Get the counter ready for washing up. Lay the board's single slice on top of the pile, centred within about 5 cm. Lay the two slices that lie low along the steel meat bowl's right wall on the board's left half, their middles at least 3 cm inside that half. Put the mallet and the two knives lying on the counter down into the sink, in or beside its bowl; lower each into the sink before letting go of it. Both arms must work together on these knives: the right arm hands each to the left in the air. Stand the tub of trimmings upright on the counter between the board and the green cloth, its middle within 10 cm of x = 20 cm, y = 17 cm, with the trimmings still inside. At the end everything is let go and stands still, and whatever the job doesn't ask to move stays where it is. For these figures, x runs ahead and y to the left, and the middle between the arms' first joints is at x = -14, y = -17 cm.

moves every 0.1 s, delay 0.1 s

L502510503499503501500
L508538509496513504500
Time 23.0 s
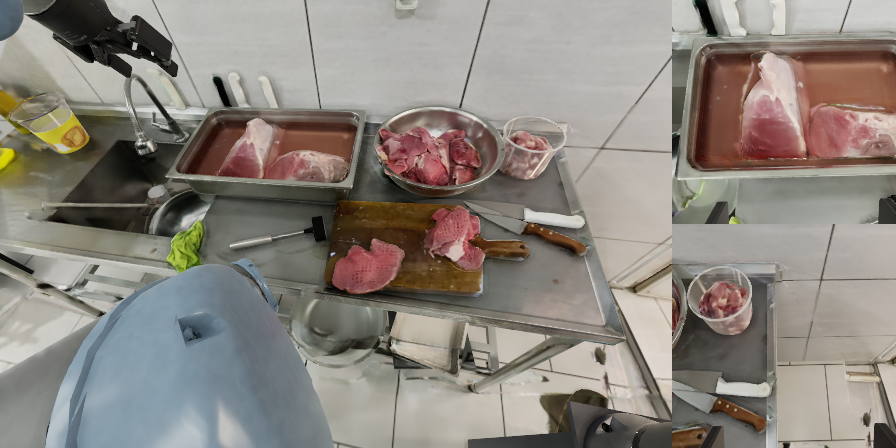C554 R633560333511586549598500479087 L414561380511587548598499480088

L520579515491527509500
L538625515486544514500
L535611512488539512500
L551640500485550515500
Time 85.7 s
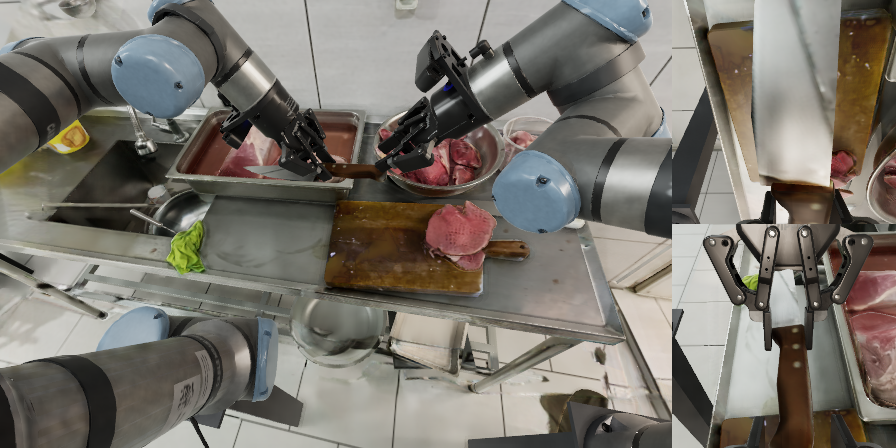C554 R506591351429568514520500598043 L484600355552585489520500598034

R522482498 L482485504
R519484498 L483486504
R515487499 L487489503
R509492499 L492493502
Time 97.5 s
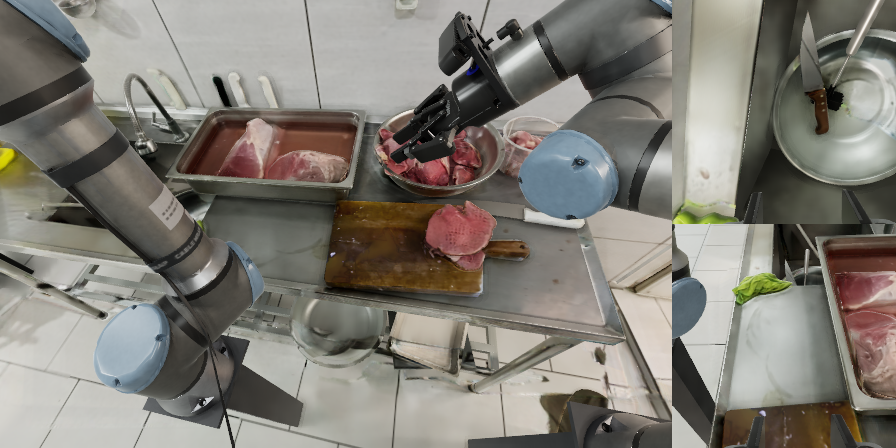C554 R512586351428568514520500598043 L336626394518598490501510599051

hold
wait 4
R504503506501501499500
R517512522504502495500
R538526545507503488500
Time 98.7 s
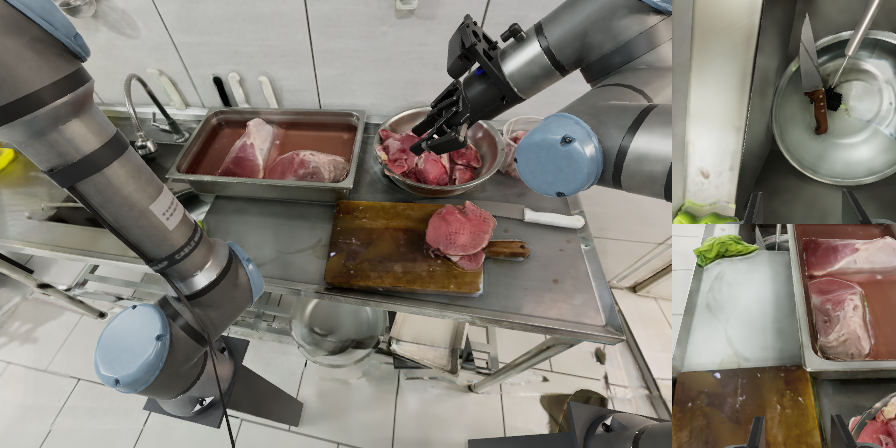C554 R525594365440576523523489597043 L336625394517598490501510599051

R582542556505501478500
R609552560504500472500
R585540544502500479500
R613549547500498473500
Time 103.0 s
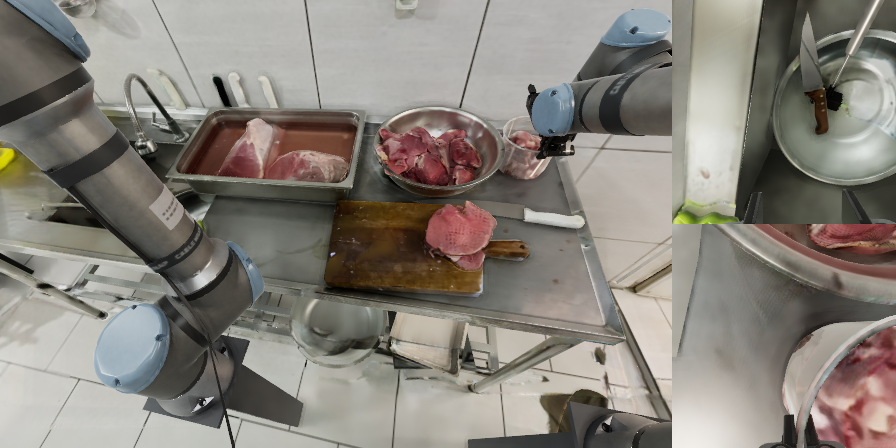C554 R611642398500599517503483598007 L336625394517598490501510599051

R500500500500500500493
R500500500500500500493
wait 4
R500497500502500500493
R500493500505500500493
R500486500509500500493
R500479501513500500493
R503463502513500500493
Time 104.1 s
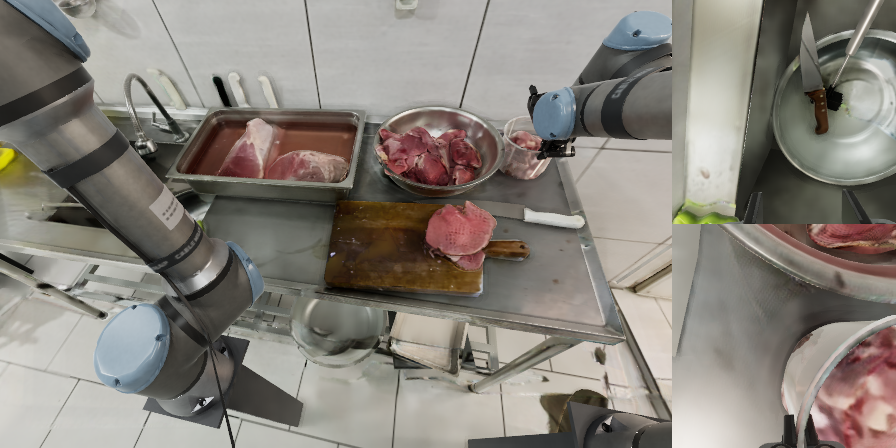C554 R611642398501598520503480598007 L336625394517598490501510599051

R506450502511500500493
R509437502508500500492
R512428502505500500492
R510423498503499500492
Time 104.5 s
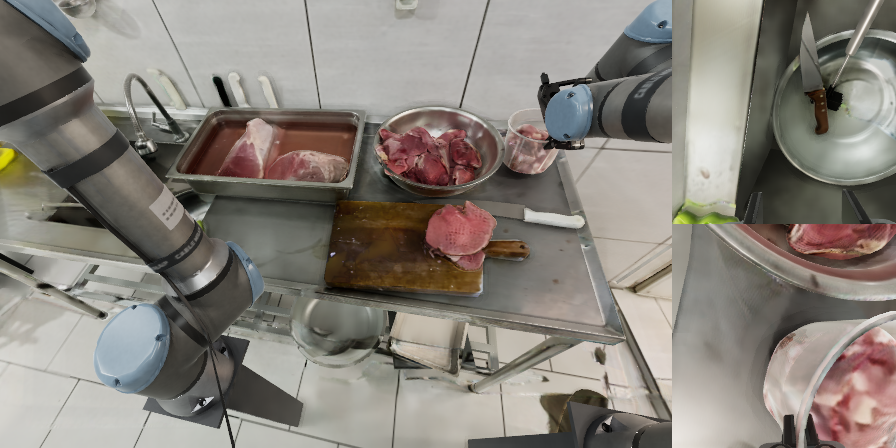C554 R612632398501596529503471596008 L336625394517598490501510599051

R506421494502498500492
R491426480501493500492
R477431468501489500492
R465436457501486500492
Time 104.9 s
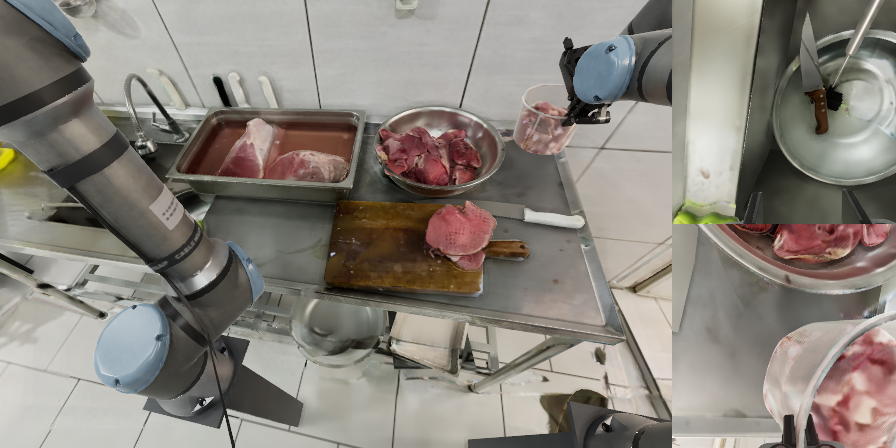C554 R613615397500595530501470595008 L336625394517598490501510599051

R456440450501483500492
R452443445501482500492
R462457457500486500492
R461458456500485500492
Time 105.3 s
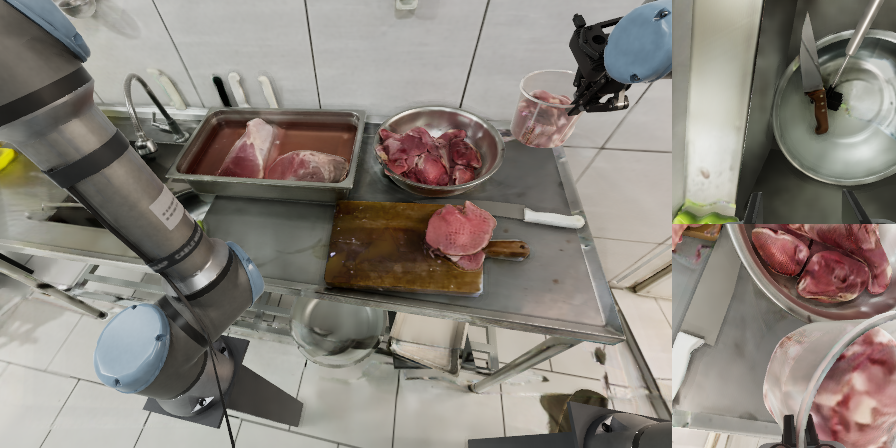C554 R604601386496595530488470595008 L336625394517598490501510599051

R460457455500485500492
R456453450500484500492
R452450446501482500492
R450448444501482500492
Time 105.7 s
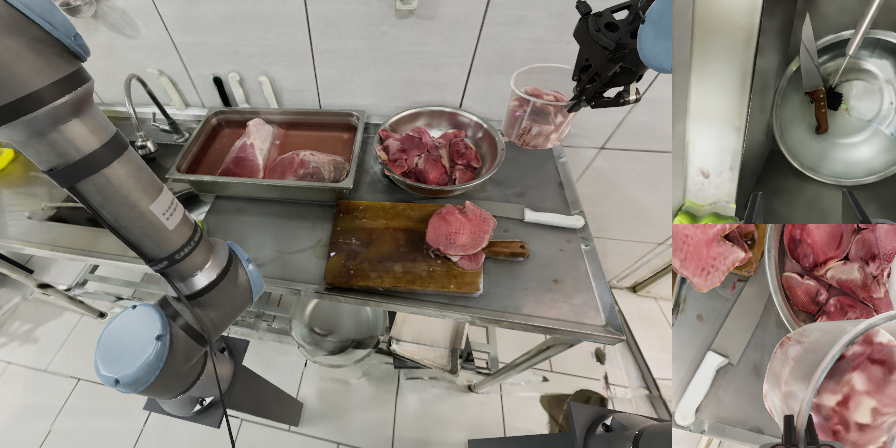C554 R594591375493595529477470592008 L336625394517598490501510599051

R461459456501486500492
R461458456501485500492
R460456455501485501492
R456452451500483501492
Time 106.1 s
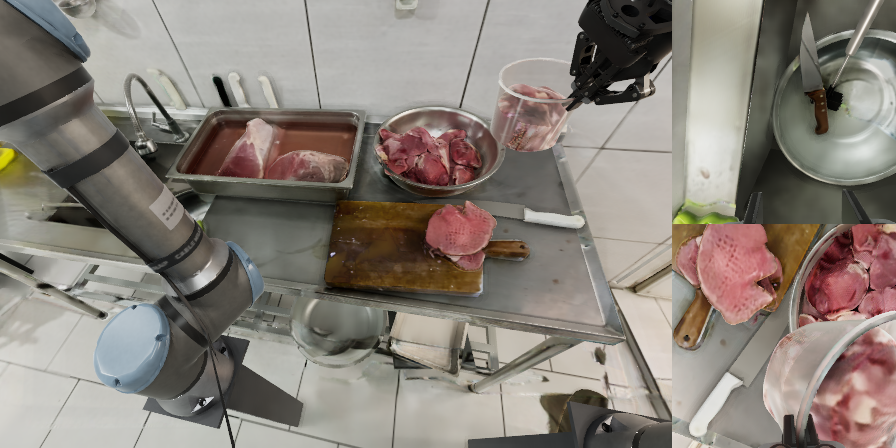C554 R583581363489595528465470589008 L336625394517598490501510599051

R452448446500482501492
R450446444500482500492
R462458456501486500492
R462458455501486500492
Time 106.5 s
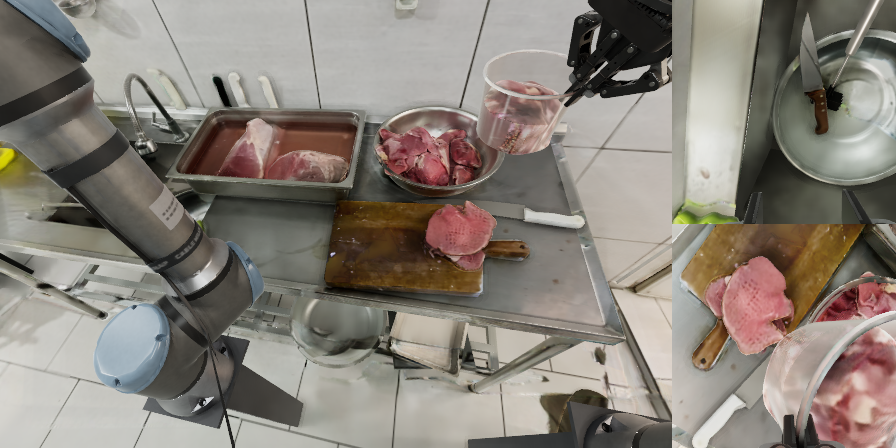C554 R572570351485595526453470583008 L336625394517598490501510599051

R467463461501488500492
R469464463501488501492
R477473473501491501492
R485481482500494501492
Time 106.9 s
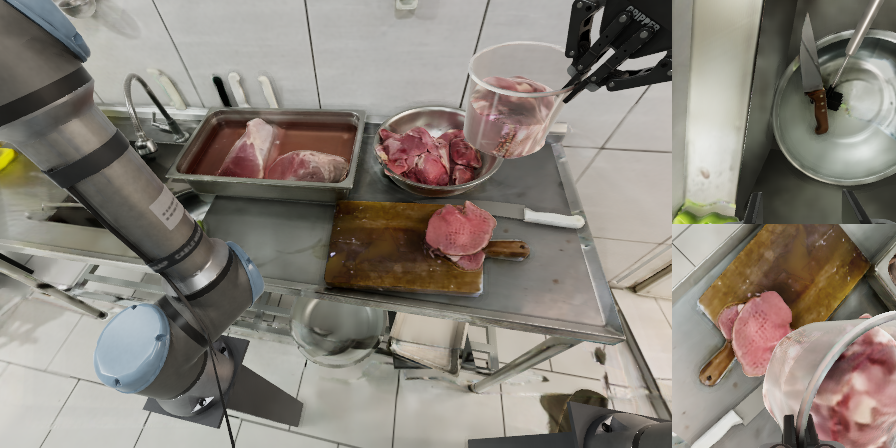C554 R564561342482595524444470577008 L336625394517598490501510599051

R492488490500497500492
R496492494
R498494497
R499495498
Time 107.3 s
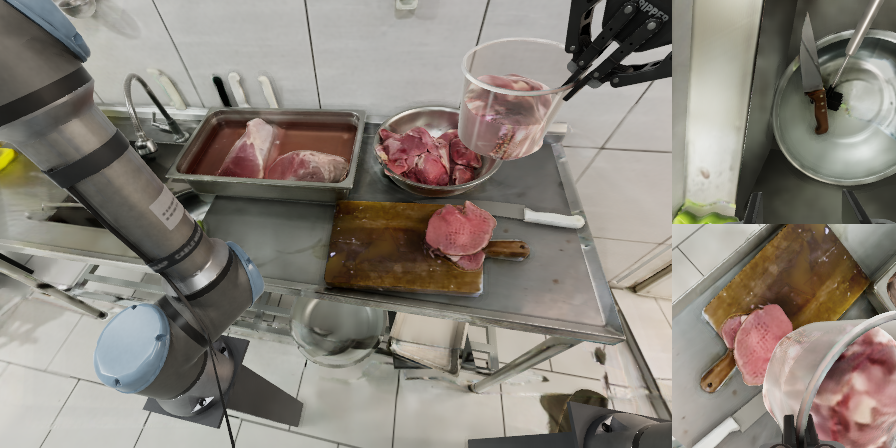C554 R561558339481595524441470575008 L336625394517598490501510599051

R500496499
R500497500
hold
hold
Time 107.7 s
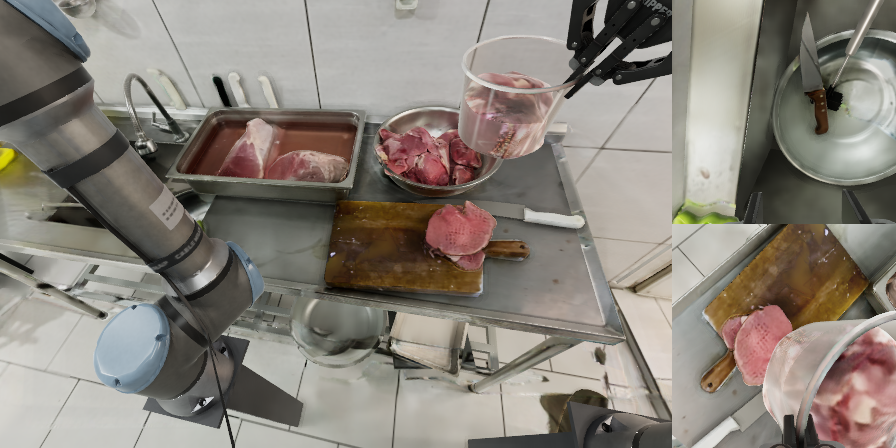C554 R561557338481595524441470575008 L336625394517598490501510599051

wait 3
R493504504500499500492
R472513516500497500492
R441528531500494500492
R403549544500491500492
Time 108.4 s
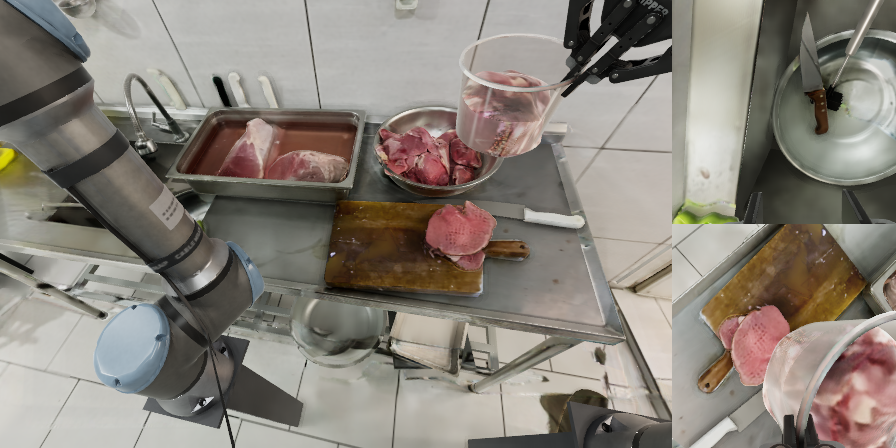C554 R559558340481595524441469574008 L336625394517598490501510599051

R413544538500492500492
R386563541500490500492
R412551529500492500492
R385573529500490500492
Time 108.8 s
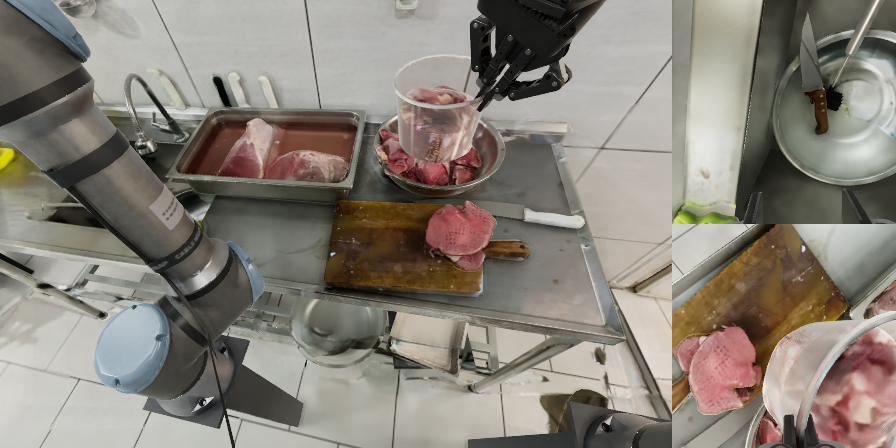C554 R537568350479595523436469570008 L336625394517598490501510599051

R411559520500492500492
R383584517500489500492
R409567510500492500492
R385593503500489500492
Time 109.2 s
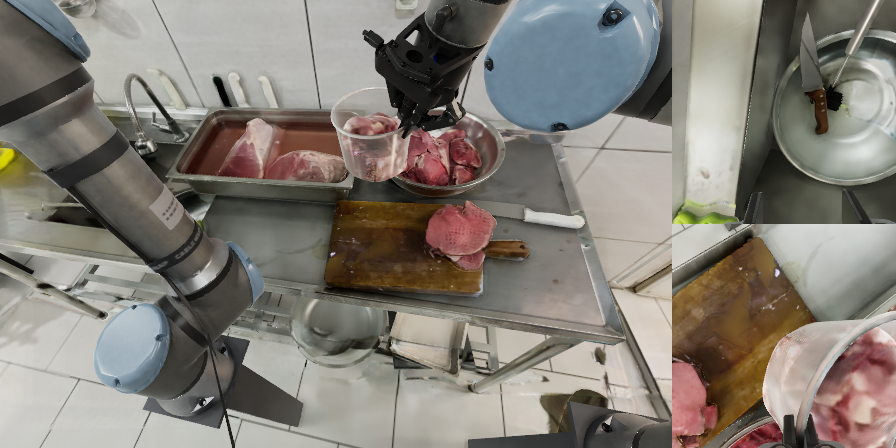C554 R512584356477595521430469565008 L336625394517598490501510599051

R412574499500492500492
R394596490500490500492
R420575489500492500492
R409593480500490499492
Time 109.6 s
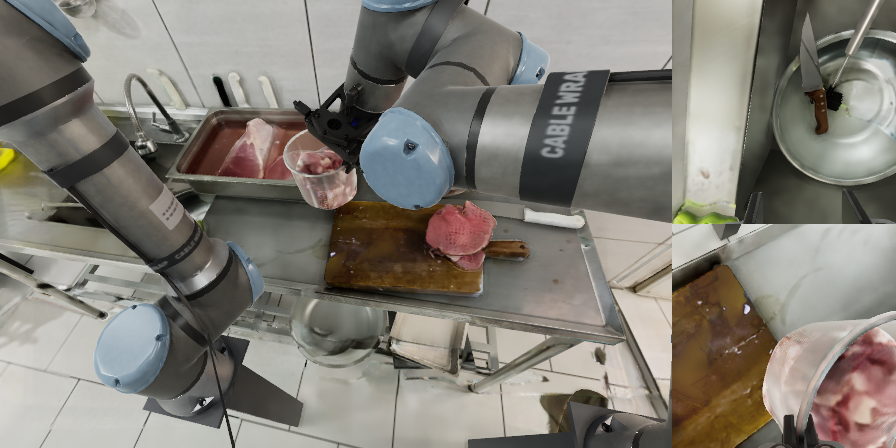C554 R488603356475595520426469559008 L336625394517598490501510599051

R409602473500490499492
R428583476499492499492
R434581474499492500492
R451563477500494500492
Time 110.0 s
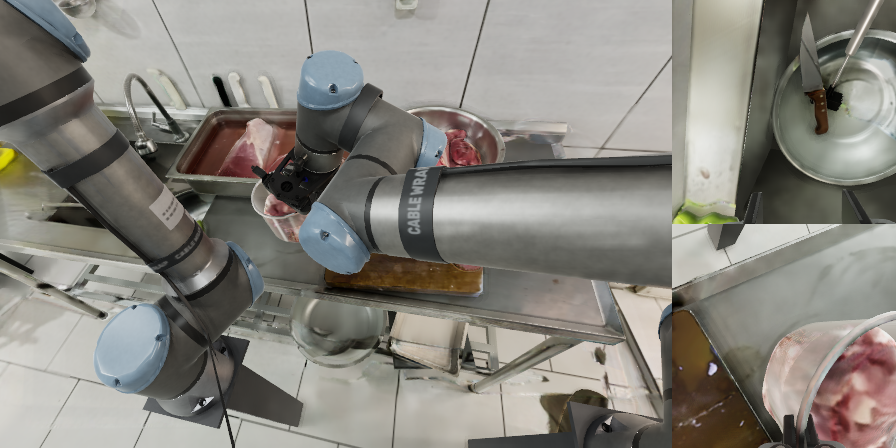C554 R468625352475595517421469553008 L336625394517598490501510599051

R466544483500496500492
R479528488
R489516493
R495509496
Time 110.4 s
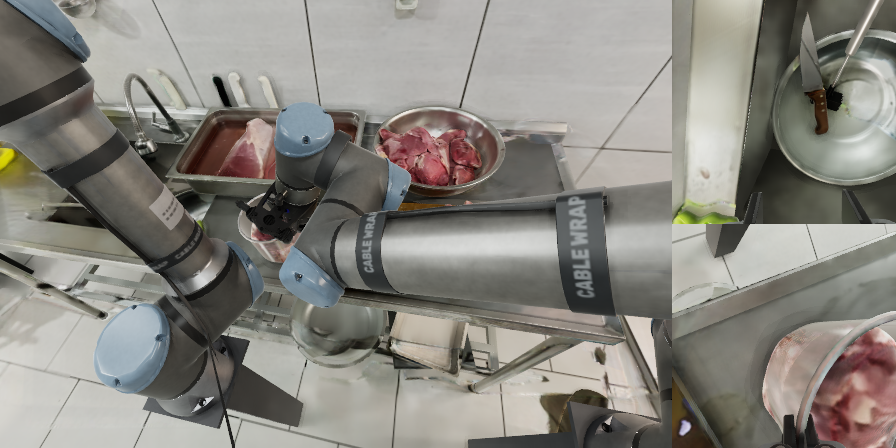C554 R458636348474595516419469550008 L336625394517598490501510599051

R497505498
R499503499
hold
hold
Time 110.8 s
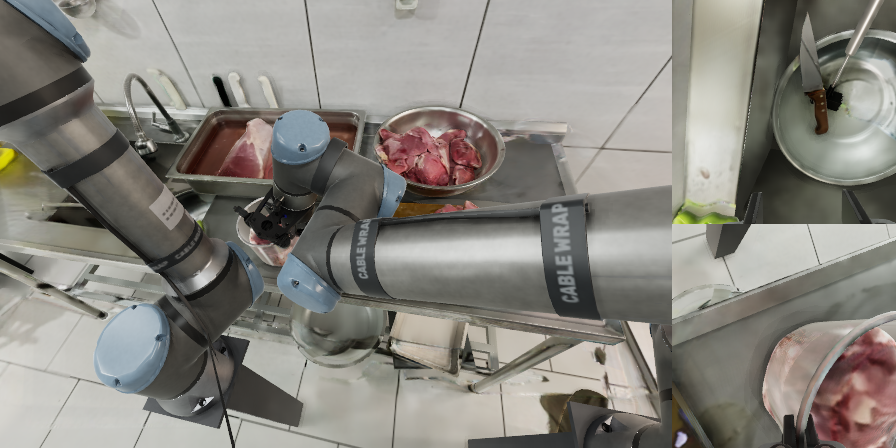C554 R457638347474595516419469550008 L336625394517598490501510599051

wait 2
R501500500
R501502500
R501505500
R500507500
R500509501
R500511501
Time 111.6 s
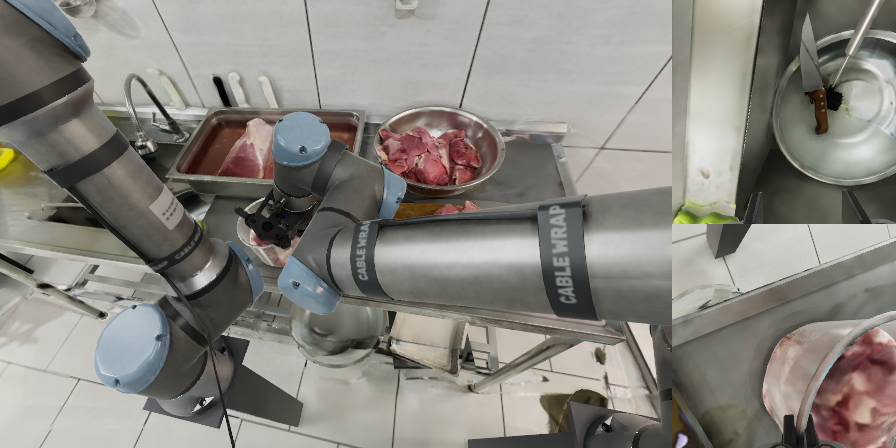C554 R457639347474595516419469550008 L336625394517598490501510599051

R500510501
R500509501
R500506500
R500505500
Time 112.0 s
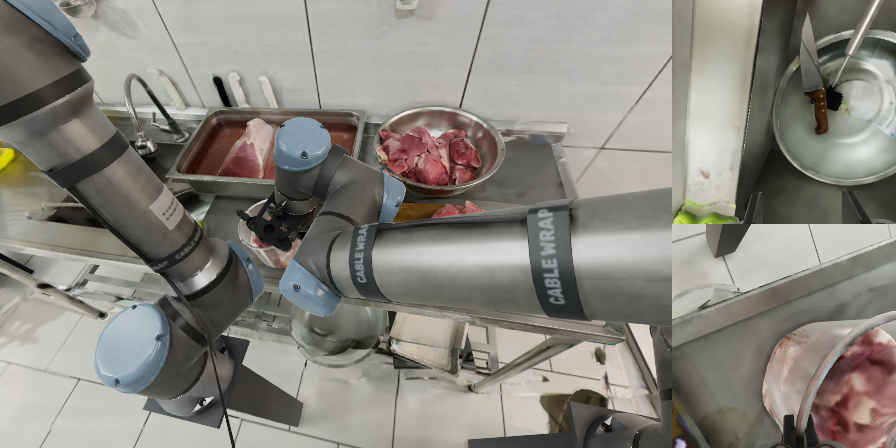C554 R457641347474595516419469550008 L336625394517598490501510599051

R501504500500500500520
R501503500500500500520
R501502500500500500521
R501502500500500500521
